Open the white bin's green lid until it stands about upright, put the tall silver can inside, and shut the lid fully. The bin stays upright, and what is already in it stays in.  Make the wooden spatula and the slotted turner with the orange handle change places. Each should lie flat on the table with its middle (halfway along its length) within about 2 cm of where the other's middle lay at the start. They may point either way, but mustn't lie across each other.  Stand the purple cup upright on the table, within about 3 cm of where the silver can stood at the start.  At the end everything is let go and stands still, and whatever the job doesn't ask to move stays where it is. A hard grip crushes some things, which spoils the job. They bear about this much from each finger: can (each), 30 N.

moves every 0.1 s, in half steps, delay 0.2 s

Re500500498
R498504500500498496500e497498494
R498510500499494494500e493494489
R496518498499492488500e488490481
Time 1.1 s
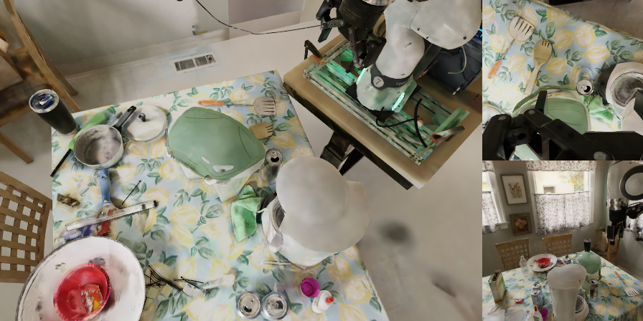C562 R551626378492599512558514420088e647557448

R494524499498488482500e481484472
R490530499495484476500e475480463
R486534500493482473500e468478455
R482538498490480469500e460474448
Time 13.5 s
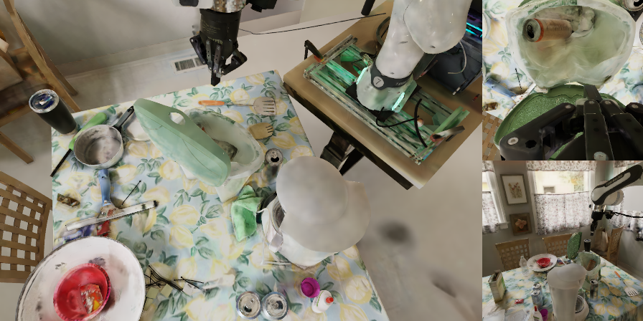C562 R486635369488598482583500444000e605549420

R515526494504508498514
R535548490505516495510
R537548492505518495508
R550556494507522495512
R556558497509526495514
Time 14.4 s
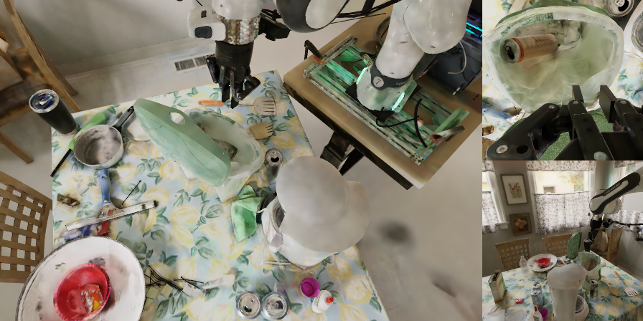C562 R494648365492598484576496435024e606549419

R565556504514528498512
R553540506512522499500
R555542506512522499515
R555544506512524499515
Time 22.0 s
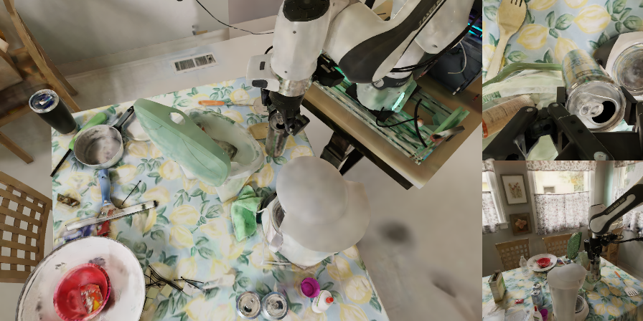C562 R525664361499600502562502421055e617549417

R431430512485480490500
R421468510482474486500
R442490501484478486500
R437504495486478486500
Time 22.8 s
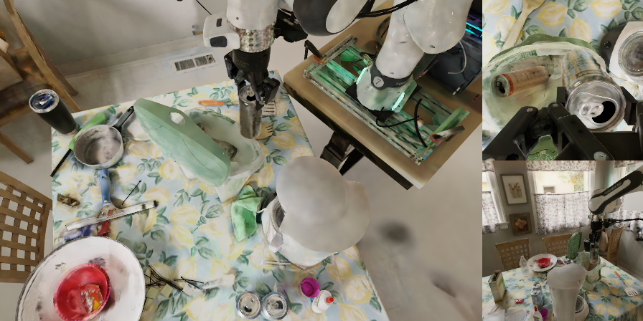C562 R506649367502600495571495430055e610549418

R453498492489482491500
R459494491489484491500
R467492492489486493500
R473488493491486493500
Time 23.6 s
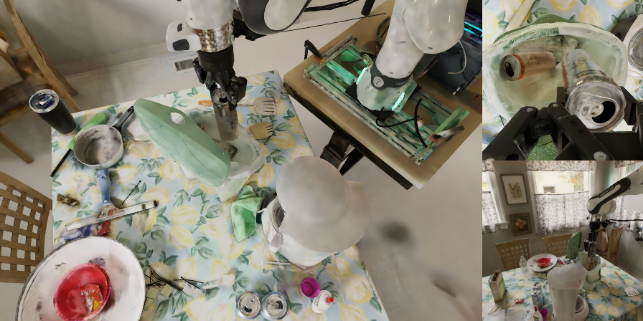C562 R490654369508599489577487438055e591552418

R489486493493488495500
R493484495494490497500
R497484494494490497500
R503482494496492497500
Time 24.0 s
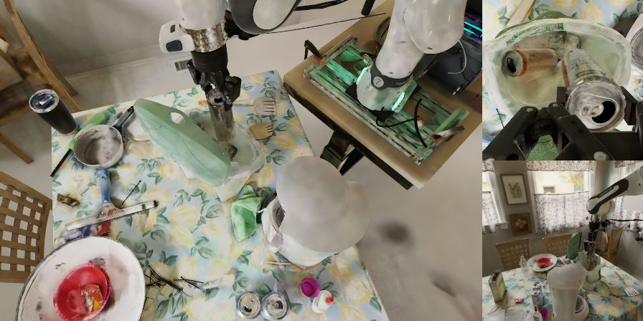C562 R487654369509599488578485439055e588554419

R507480491496492497500
R509478491496492497500
R509478491496492498500
R507482491496494498500
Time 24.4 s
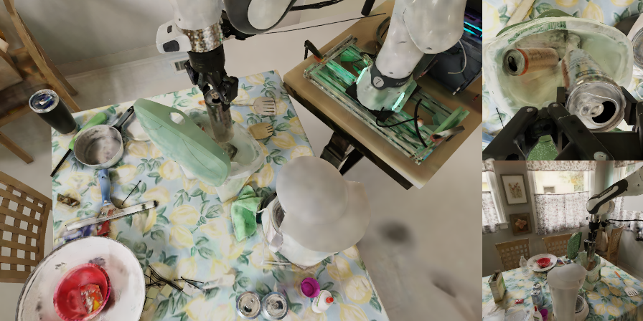C562 R486655369510599487578484440055e587554419

R507486493
R507492493
R508496497
R506498499
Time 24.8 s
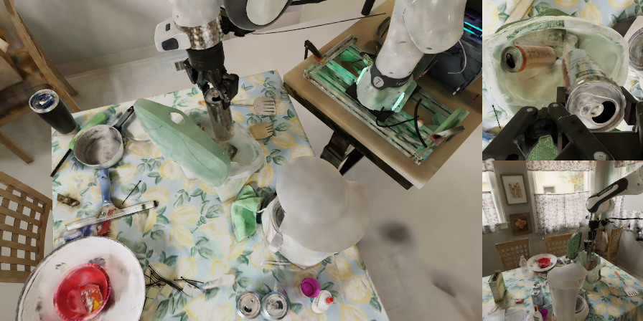C562 R487653369511599487580483442055e587554419

R504498502
R504498502
R504500502
R504500502
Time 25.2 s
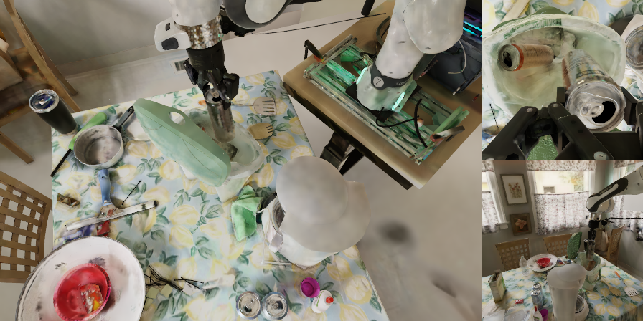C562 R487652368512598486580482443055e587554419

R504502502
R504502502
R504502502
hold
hold
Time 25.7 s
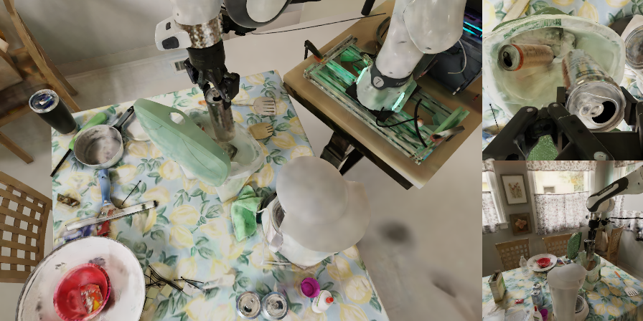C562 R487652368512598486580482443055e587554419

hold
hold
hold
hold
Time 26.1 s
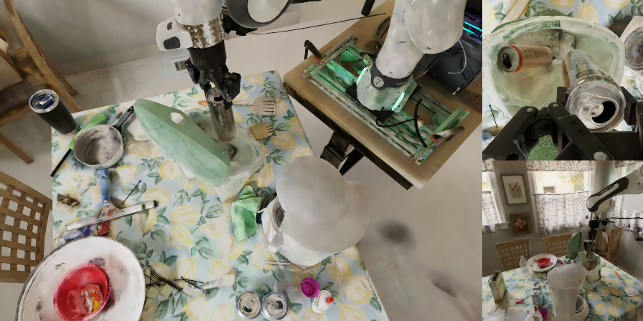C562 R488652368512598486580482443055e588554419

R500530496
R503560492
R503560492
R502576486
R500586480
R497596476
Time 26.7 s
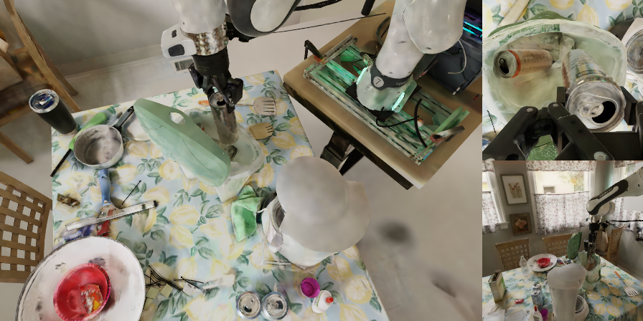C562 R489658368512598486580482443055e587554419

R499604476
R499608476
R497598478
R497598478
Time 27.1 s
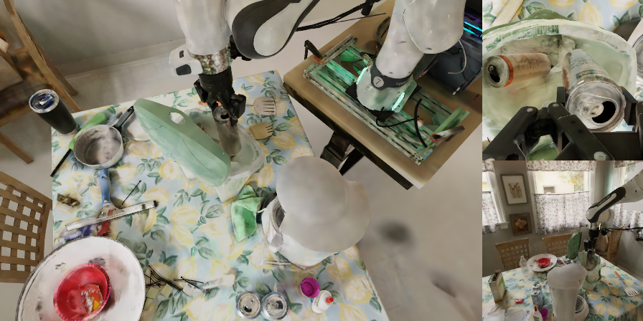C562 R491670367512598485580482443055e584555418

R495598478
R494580483
R494580483
R492582485
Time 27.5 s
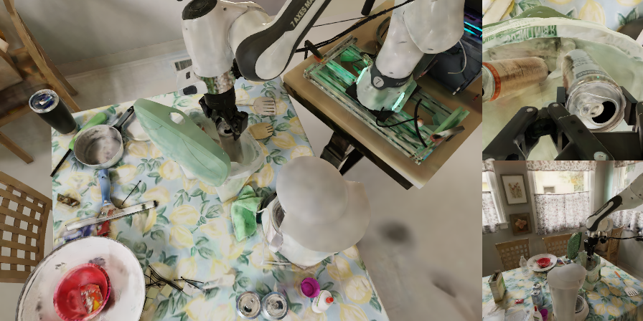C562 R493683364513598484580480443055e578558417

R492582485
R494582485
R492574487
R491566489
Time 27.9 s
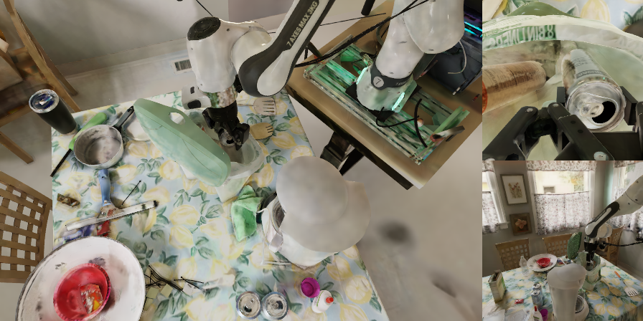C562 R494693362513598484580480443055e573561417

R489554491
R489544493
R487532495504500503500
R488522497504500503500
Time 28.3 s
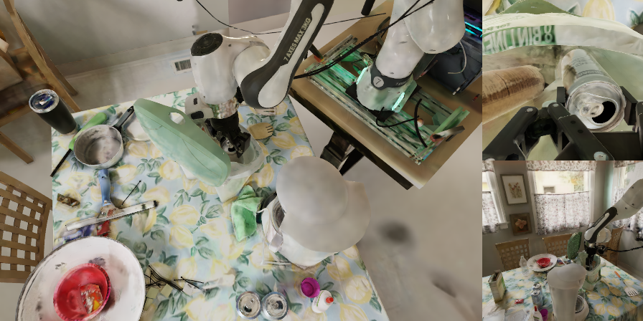C562 R495700361513598484580480443055e569564416

R488518497504500503500
R488516497504500503500
R488516497504500503510
R490516497504500503510
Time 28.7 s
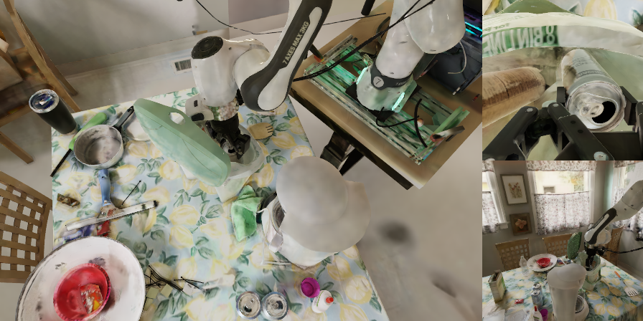C562 R495702361513598483580480443055e568565415

R492514497504500503510
R493512495
R494506497
R494502499
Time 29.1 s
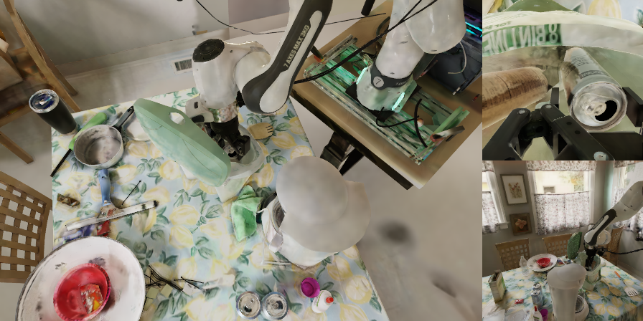C562 R494703361511598485580482443066e568565415

R494498499
R494496501
hold
hold
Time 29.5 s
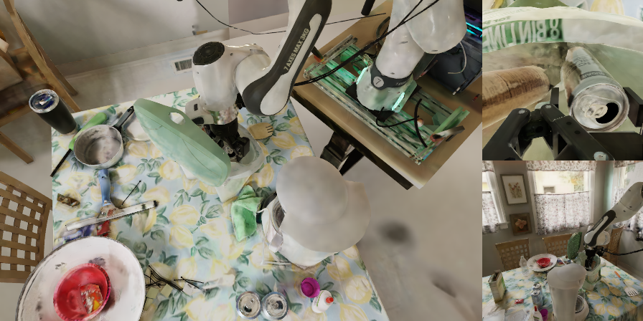C562 R493704361511598486580483442066e567566414

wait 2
R500470504
R497442508
R494398515
R493364523
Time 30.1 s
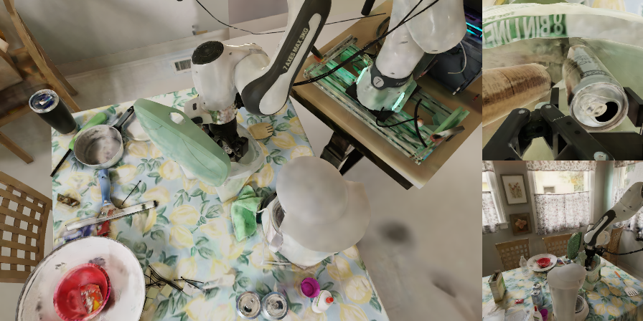C562 R493704361510598485580483442066e567566414

R497352523502508498500
R502354518502516500500
R509368511504530500507
R513380507506540501507
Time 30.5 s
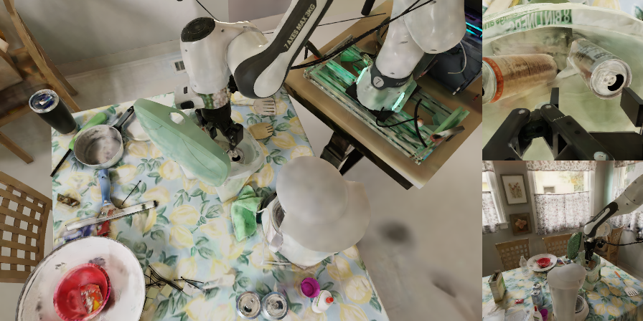C562 R489688363509599487579485441066e574561416

R514388502508546501509
R512390503510548501500
R510392503512550501508
R507392505514550502505
